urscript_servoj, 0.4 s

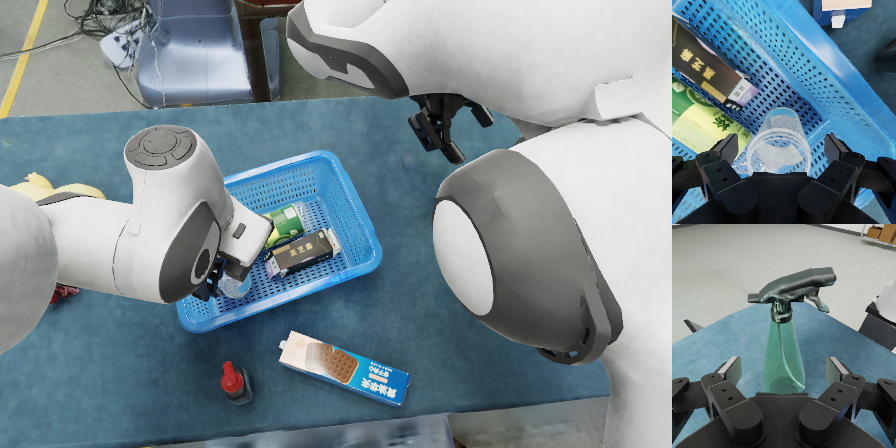R joints 14 38 -3 -79 -28 71 102, 546 -269 238, -56 -60 -58, -73 68 0, 85. L joints -5 6 -10 -148 2 154 58, 430 133 95, 0 0 -100, -87 50 0, 85. Camera 144 -11 766, 46 -5 -88, -10 -99 1
servoj([0.2436, 0.6656, -0.0467, -1.3864, -0.4961, 1.2431, 1.7742]) # right
rq_move(0) # right
servoj([-0.0887, 0.0997, -0.1694, -2.5834, 0.0374, 2.6841, 1.0189]) # left
rq_move(0) # left

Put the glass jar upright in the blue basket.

servoj([0.2434, 0.6660, -0.0467, -1.3856, -0.4961, 1.2431, 1.7742]) # right
rq_move(1) # right
servoj([-0.0935, -0.0759, -0.1745, -2.5728, -0.0234, 2.4945, 1.0575]) # left
